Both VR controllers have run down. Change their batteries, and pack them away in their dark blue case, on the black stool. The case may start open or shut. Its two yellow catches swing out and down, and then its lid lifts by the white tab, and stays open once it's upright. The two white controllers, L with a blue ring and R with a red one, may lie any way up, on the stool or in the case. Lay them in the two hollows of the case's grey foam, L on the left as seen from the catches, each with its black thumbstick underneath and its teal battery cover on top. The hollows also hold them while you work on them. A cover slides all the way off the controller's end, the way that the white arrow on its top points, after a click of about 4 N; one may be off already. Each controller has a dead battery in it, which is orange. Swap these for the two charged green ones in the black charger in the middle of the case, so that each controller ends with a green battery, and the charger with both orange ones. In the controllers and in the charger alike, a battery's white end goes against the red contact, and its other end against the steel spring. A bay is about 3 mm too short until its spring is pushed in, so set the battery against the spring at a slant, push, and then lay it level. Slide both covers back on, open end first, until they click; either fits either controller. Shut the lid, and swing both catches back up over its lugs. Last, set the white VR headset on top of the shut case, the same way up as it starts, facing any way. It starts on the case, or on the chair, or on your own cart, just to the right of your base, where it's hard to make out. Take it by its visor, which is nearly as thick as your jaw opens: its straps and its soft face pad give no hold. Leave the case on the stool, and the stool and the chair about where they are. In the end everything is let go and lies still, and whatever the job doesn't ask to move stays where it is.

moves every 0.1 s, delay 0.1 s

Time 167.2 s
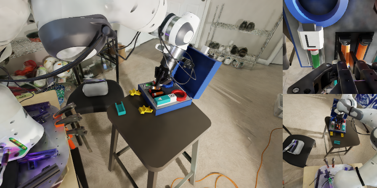C540 R523610396466593485539499408013e466509326

R500502502
hold
hold
hold
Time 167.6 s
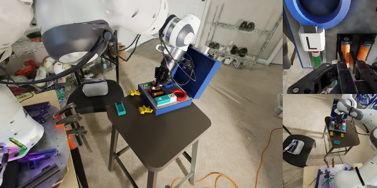C540 R522611397465592485539500408013e466510325

R500500500501500495490
R500501500503500491490
R500502500505500487490
R500503499507500485490
R500503499508499484490
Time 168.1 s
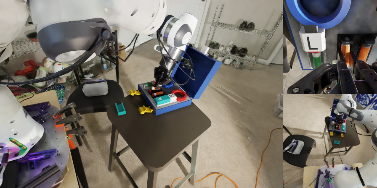C540 R522611397471595486539499408013e465507322

R500503499507499484490
R500502499507499485490
R500502499506500485490e487480477
R500503499506500486490e488482478
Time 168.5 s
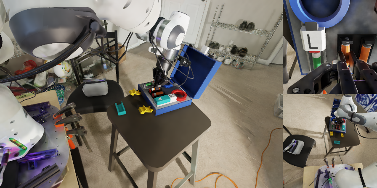C540 R522612397483598491539498408013e463503316

R500503498507500486490
R499503498507500487490
R499503498507500487490
R499504498505500490490
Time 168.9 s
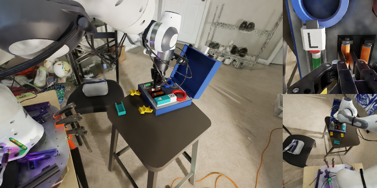C540 R522612397494600496539499408013e461500311

R498504498504500492490
R498504498503500494490
R498503498503500496490
R498503498502500497490
